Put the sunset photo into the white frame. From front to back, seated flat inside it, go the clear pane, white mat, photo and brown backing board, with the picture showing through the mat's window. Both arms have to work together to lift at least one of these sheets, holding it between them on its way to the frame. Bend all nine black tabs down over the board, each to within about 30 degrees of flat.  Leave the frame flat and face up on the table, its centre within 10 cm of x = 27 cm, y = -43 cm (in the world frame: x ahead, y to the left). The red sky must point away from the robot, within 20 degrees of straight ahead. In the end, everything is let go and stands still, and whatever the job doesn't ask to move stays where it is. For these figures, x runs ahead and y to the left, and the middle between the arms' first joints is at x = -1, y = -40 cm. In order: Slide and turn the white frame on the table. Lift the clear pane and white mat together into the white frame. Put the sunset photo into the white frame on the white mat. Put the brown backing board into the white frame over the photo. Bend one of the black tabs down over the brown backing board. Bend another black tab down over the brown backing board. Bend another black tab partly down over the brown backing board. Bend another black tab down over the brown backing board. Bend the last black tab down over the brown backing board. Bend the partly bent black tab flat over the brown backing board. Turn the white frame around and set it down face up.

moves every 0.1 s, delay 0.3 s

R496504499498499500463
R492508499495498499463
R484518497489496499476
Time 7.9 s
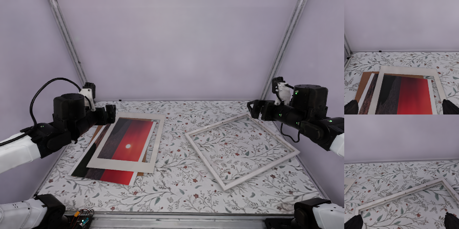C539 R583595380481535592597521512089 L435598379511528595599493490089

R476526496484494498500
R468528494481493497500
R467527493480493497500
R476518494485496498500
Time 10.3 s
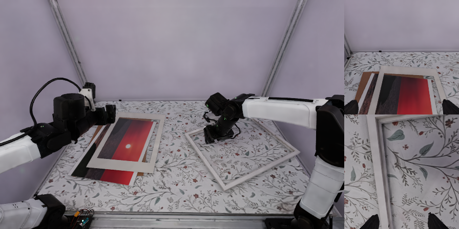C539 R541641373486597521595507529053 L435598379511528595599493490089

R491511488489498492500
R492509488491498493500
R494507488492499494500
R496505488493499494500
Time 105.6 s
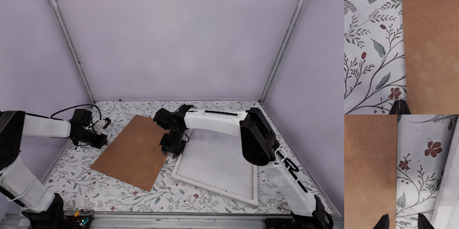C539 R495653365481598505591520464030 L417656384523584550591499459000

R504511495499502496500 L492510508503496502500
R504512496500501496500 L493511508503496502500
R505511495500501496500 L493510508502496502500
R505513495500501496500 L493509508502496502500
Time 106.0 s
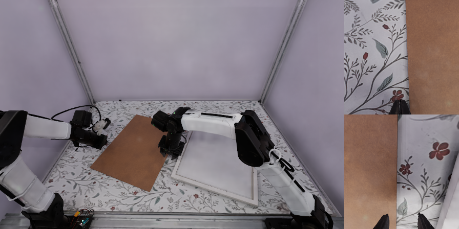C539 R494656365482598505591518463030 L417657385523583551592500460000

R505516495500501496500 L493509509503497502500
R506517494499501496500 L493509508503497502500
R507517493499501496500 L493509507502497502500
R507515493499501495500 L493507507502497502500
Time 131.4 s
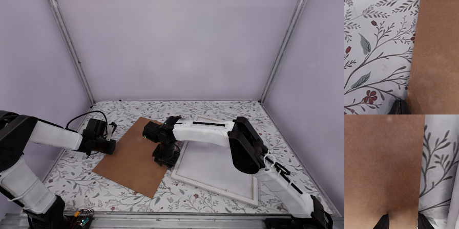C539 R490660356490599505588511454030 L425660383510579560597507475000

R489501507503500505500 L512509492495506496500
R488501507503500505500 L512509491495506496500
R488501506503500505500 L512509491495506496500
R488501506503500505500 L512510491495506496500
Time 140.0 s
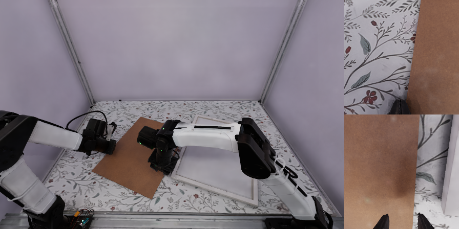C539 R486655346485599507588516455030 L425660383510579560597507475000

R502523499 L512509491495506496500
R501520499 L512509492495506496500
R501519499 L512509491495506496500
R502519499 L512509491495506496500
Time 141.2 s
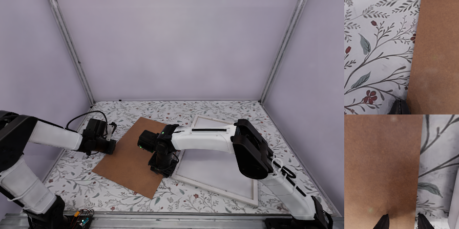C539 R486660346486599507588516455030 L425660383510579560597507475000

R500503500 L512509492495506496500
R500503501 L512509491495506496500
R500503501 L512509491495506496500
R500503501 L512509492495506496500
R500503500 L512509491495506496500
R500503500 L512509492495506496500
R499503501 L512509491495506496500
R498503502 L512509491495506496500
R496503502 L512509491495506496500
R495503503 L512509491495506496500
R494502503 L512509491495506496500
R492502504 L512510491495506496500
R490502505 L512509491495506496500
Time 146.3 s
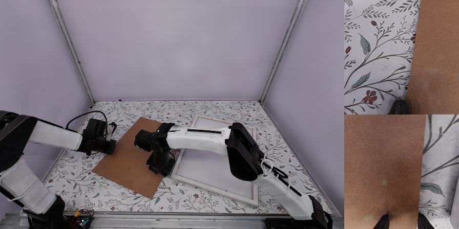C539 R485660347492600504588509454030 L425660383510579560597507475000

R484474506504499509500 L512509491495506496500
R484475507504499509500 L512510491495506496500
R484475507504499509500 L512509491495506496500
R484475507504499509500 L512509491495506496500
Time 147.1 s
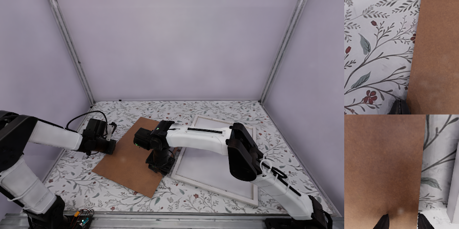C539 R485658347492600504588509454030 L425660383510579560597507475000

R486482506504500509500 L512509491495506496500
R486483506504500509500 L512509491495506496500
R487486506504500508500 L512509491495506496500
R489493506504500506500 L513509491494507495500
R490502506503500504500 L514510491494507494500
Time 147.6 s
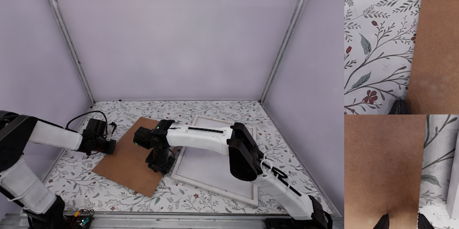C539 R485655347490599504588511454030 L425660383509579561597508475000

R492508506502500502500 L515509491494507494500
R492510506502500502500 L515509491494507494500
R492510506502500502500 L515510490494507494500
R492510506502500502500 L515509491494508494500
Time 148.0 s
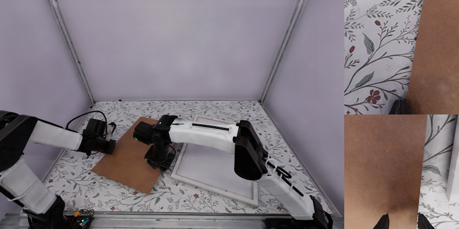C539 R484651347486599505588515454030 L424660383508579561597509476000

R492510506502500502500 L515509491494508494500
R492510505502500502500 L515509490494508494500
R492510505502500502500 L515509491494507494500
R492510505502500502500 L515509491494507494500
R491510505502500502500 L515509491494507494500
R490510505502501502500 L515509491494507494500
R488510503502502502500 L515509491494508494500
R486510502502503502500 L515509491494508494500
R485510501502504502500 L515509491494508494500
R484511499502505502500 L516509490494508494500
R485516497502506500500 L517510490494508494500
R486519495501506499500 L519510489494508494500
R485522493501506499500 L520510489494509493500
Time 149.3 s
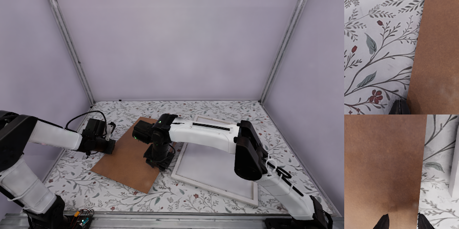C539 R483649347484599506587517453030 L424660383507579561597509477000

R486528492500507498500 L520510489494509493500
R488533492500507496500 L521510488493509493500
R502540488497507490500 L518509489494508494500
R523551484494506481500 L512509490494506495500
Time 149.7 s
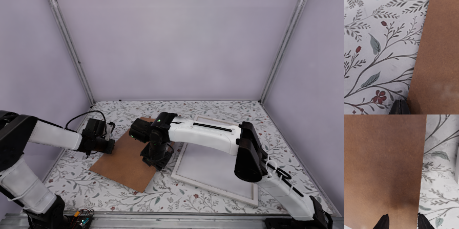C539 R478644346479597509584523450030 L423660383507579562597509477000

R533559482492505476500 L511509490494506496500
R537559484492504475500 L511509490494506496500
R539560484492504474500 L511509490494506496500
R539558485492503474500 L511509490494506496500
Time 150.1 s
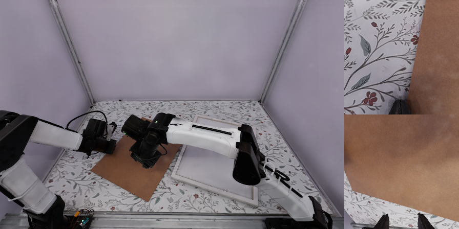C539 R467639347463592516577539449030 L425660383510579561597507475000

R539559483492503474500 L511509490494506496500
R539559483492503474500 L511509490494506496500
R539558483492502474500 L511509490494506496500
R540561483492502474500 L511509490494506496500
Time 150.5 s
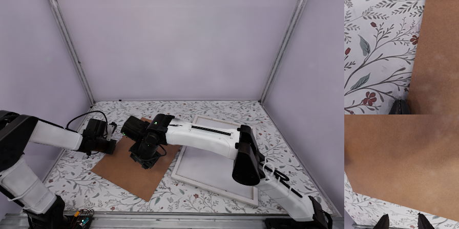C539 R466639347463592516576539448030 L425660383510579561596507475000

R540560484492502474500 L511509490494506496500
R540560484492502474500 L511509490494506496500
R542561484492502474500 L511509490494506496500
R542561484492502473500 L511509490494506496500
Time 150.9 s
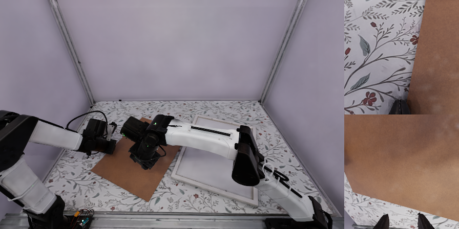C539 R466640347463592516575540447030 L425660383510579561596507475000

R542561484492502473500 L511509490494506496500
R541558484492502475500 L511509490494506496500
R539548484492501477500 L510509490494506496500
R536533487494501482500 L510509490494506496500
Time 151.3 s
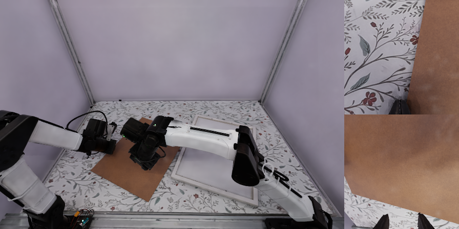C539 R466644347466593516576537447030 L425660383510579561596507475000

R529517491495501486500 L510509490494505496500
R527512491496501488500 L510509490494505496500
R523506492496500489500 L510509490494505496500
R523505493496500489500 L510509490494505496500
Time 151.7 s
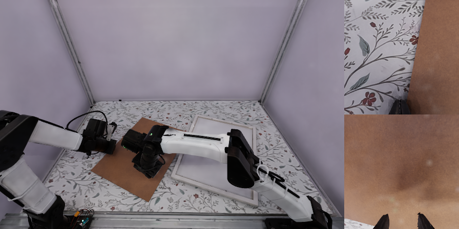C539 R470655344476596513579527445030 L426660383511579561596507474000

R523505493496500489500 L510509490494505497500
R523505492496500489500 L510509490494506497500
R522505493496500490500 L510509490494506497500
R520505494497500491500 L510509490494505496500
R517504495497500492500 L510509490494505496500
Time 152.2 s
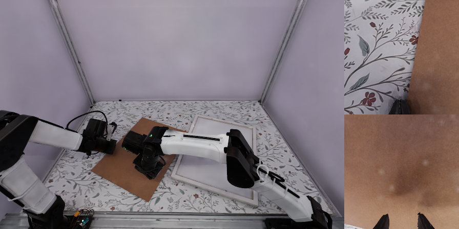C539 R471655344477597513579526445030 L426660383511579561596507474000

R513503496498500494500 L510509490494505496500
R510502497498500495500 L510509490494505497500
R506503498499500497500 L510509490494506497500
R503503499 L510509490494506497500
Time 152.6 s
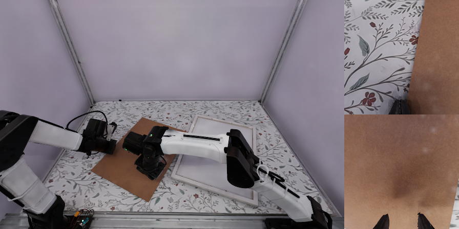C539 R474655343481598511580522444030 L426660383511579561596507474000

R501502500 L510509490494505496500
R500502501 L510509490494505496500
R500502501 L510509490494505496500
L510509490494505497500
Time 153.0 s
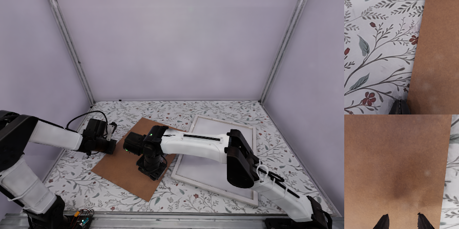C539 R476655343484598510581519444030 L426660383511579561596507474000

L510509490494506497500
L510509490494506497500
R501502500 L510509490494505496500
R501502500 L510509490494505496500
R501502500 L510509490494505496500
L510509490494505497500
L510509490494505497500
R504499502 L510509490494506497500
R507499503500498500500 L510509490494506497500
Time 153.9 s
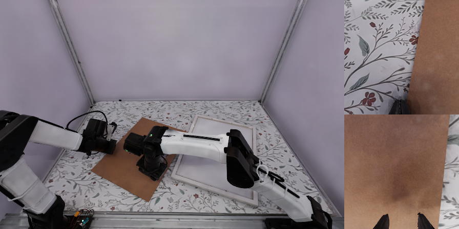C539 R476656342485598510581518444030 L426660383511579561596507474000

R514498506500497499500 L510509490494505497500
R513488508500495502500 L510509490494505496500
R511485509501496503500 L510509490494505496500
R512484510500496502500 L510509490494505497500
R509484508500496503500 L510509490494505497500
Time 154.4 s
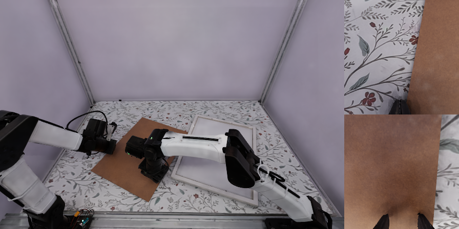C539 R479660342488599509583515446030 L426660383511579561596507474000

R507483505500496503500 L510509490494505497500
R508483504500496503500 L510509490494505497500
R506483504500497503500 L510509490494506497500
R505482503500496503500 L510509490494506497500
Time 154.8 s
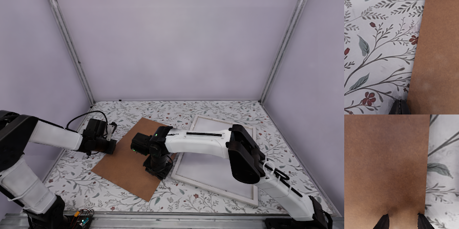C539 R483660345489599508584514447030 L426660383511579561596507474000

R504481504500496504500 L510509490494505497500
R503480503500497504500 L510509490494505496500
R501479502500497505500 L510509490494505496500
R498479501500498505500 L510509490494505497500
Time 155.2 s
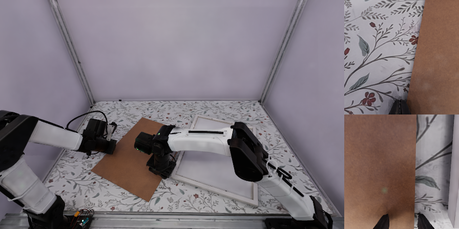C539 R486660346491599507585512449030 L426660383511579561596507474000

R497479500500498505500 L510509490494505497500
R496479500500499505500 L510509490494505497500
R496479500500499505500 L510509490494505497500
R496480500500499505500 L509509490494505497500
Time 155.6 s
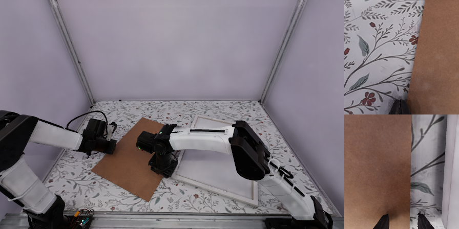C539 R487660346491599507586511450030 L426660383511579561596507474000

R496484500500499504500 L509509490494505497500
R498493499 L509509490494505497500
L509509490494505497500
R500505499 L509509490494505497500
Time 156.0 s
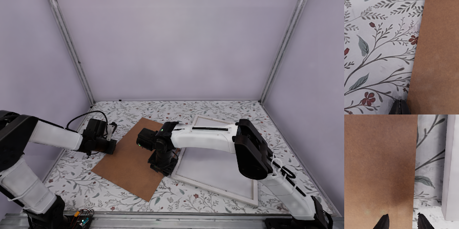C539 R486655347486599508586516451030 L426660383511579561596507474000

R501505499 L509509490494505497500
R501505500 L509509490494505497500
R501505500 L509509491494505496500
R501505500 L509509490494505496500
R501504500 L509509490494505497500
R501504500 L509509490494505497500
R501504500 L509509491494505497500
R500504500 L509509491494505497500
R500507499 L509509490494505496500
R500510499 L509509490494505496500
R500513499 L509509490494505497500
R501517499 L509509491494505497500
R500518499 L509509490494505497500
R498514500 L509509490494505497500
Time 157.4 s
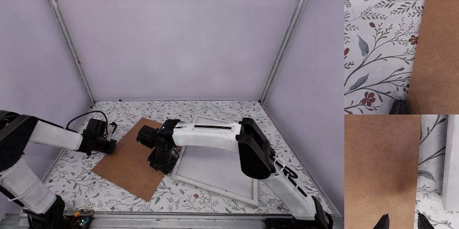C539 R486654346486599507586516451030 L426660383511579561596507474000

R497514500 L509509490494505496500
R497514500 L509509490494505497500
R498512500 L509509490494505497500
R498512499 L509509490494505497500
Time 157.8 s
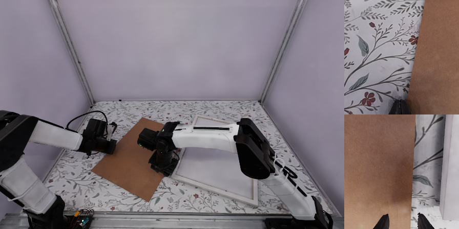C539 R487657346487599507586515451030 L426660383511579561596507474000

R498511500 L509509490494505497500
R498510499 L509509491494505496500
R499510500 L509509491494505497500
R499509499 L509509491494505497500
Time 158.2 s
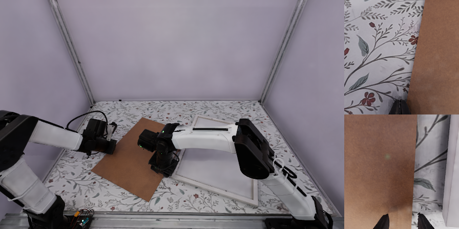C539 R487659346487599507586515451030 L426660383511579561596507474000

R499508500 L509509491494505497500
R499507499 L509509490494505497500
R500507499 L509509490494505496500
R500507499 L509509491494505497500
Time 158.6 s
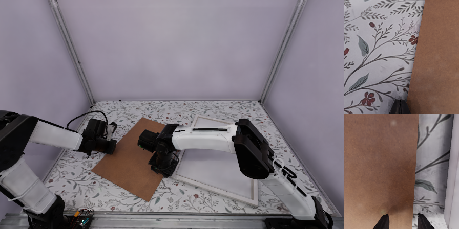C539 R487659346486599507586515451030 L426660383511579561596507474000

R500505500 L509509490494505497500
R500504500 L509509490494505497500
R500504500 L509509490494505497500
R500504500 L509509491494505497500
R500504500 L509509490494505497500
R500504500 L509509490494505496500
R500504500 L509509490494505497500
R500504500 L509509490494505497500
R500504500 L509509491494505497500
R500504500 L509509490494505497500
R500503500 L509509490494505496500
R499503500 L509509491494505497500
R498503501 L509509490494505497500
R497503502 L509509490494505497500
R495502503 L509509490494505497500
R493502503 L509509490494505497500
R492502504 L509509491494505497500
R493502503 L509509491494505497500
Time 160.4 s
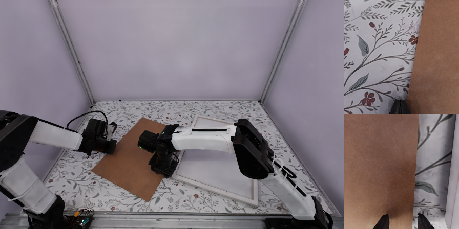C539 R487660346487599507586515451030 L426660383511579561596507474000

R492502504 L509509490494505497500
R490502505 L509509490494505497500
R489502506 L509509491494505497500
R488502506501501502500 L509509491494505497500
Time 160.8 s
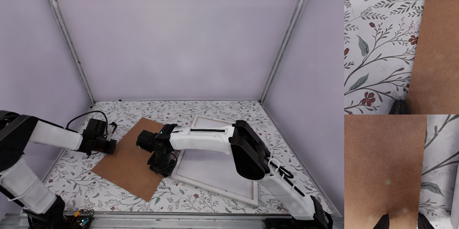C539 R486660347488599506586514451030 L426660383511579561596507474000

R488502506502501503500 L509509490494505497500
R488501506502501504500 L509509490494505497500
R488501506502501504500 L509509490494505497500
R488501506502501504500 L509509490494505497500
